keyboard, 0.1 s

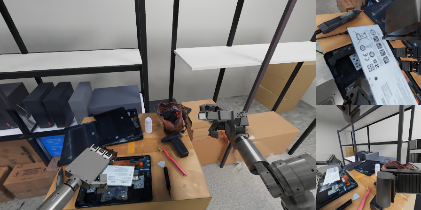R 178 382 450, -96 -1 29, -22 -64 -73, 124, tips -61 -28 152, -102 -168 146, -78 -190 142, -6 -90 64. L -222 576 325, -7 100 -2, -11 1 99, 74, tips -57 72 136, -79 166 130, -47 172 130, -11 105 33. Base. Camera 646, 0 58 81, 100 0 0

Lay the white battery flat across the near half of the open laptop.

L> a1 r1 i1 q1 j1 x7
